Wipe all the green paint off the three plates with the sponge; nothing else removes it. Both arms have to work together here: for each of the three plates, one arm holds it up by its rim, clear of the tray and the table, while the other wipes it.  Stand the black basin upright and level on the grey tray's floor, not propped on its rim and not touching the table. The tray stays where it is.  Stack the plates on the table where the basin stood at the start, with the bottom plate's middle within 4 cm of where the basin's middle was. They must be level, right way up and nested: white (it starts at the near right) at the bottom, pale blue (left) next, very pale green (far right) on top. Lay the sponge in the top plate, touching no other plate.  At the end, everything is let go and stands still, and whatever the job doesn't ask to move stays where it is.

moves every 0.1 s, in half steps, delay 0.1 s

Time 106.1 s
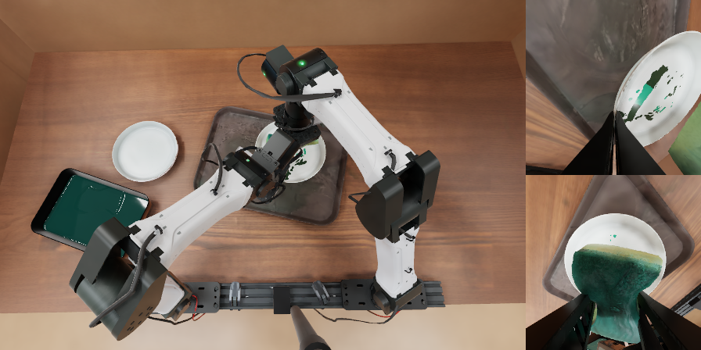C572 R519659325501600498542498409046 L508674307520593530549464580003

hold
hold
hold
hold
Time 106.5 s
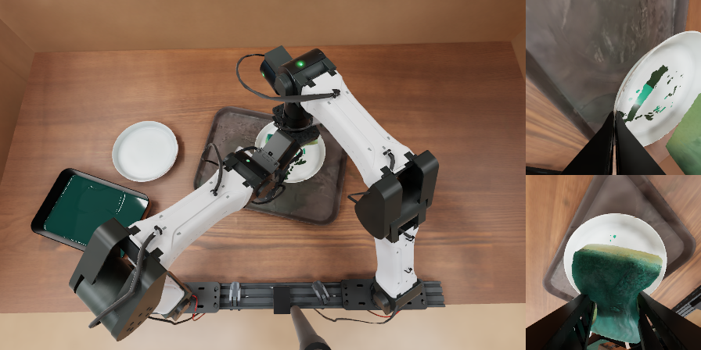C572 R518659325501600498542498409046 L507674307519593530549464580003

R506520492494500500500
R511540483487500499500
R512560481485500500500
R509568482484500502500
R505562487488500504500
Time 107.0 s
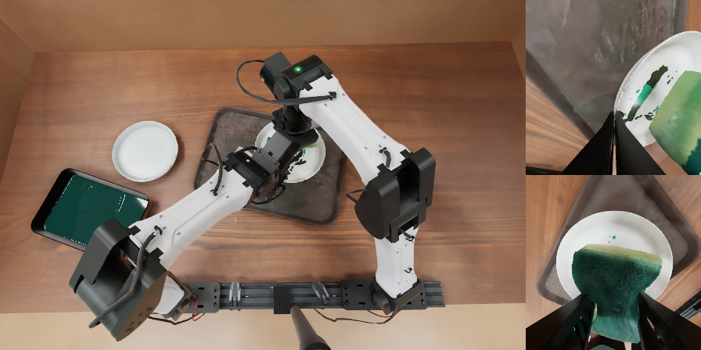C572 R518665325501600497542497409046 L507674307519593530549464580003

R505558489490500504500
R506548492491500505500
R506540490491500505500
R512528492492490503500
